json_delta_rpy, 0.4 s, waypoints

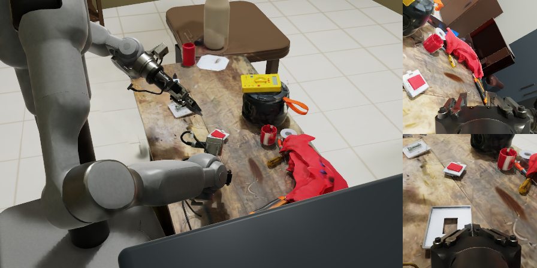R 372 -178 24, 42 57 -70, 80 -60 0, 2. L 377 -20 155, 46 -81 -37, -27 -53 81, 34. Camera -45 -995 908, 32 72 -62, 92 -40 0

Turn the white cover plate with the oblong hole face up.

{"right": {"position": {"x": 22.8, "y": 16.6, "z": 55.5}, "rotation": {"roll": 16.1, "pitch": -2.1, "yaw": -13.0}, "grip": 0.00}, "left": {"position": {"x": 0.1, "y": 0.1, "z": 0.0}}}
